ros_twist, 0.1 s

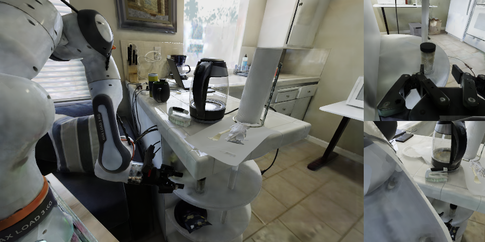R 421 -116 81, 60 -76 -25, -78 -62 1, 60. Camera 26 -379 579, 75 51 -42, 57 -82 2

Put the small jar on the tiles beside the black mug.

twist: {linear: {x: 0.000, y: 0.000, z: 0.000}, angular: {x: 0.00, y: 0.00, z: 0.00}}
gripper: {position: 0.060}
